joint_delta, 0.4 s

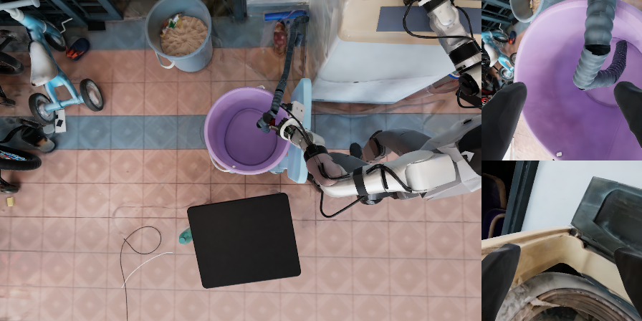R joints -49 -15 -3 36 -5 -12 1, 473 -140 907, 98 13 16, 8 -95 31, 83. L joints -29 60 -52 21 -26 23 6, 283 335 684, 60 24 -76, -52 -60 -60, 77. Camera 138 462 1704, 7 3 -100, -42 -91 -6

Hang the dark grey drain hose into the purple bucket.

L594631652294278583548504
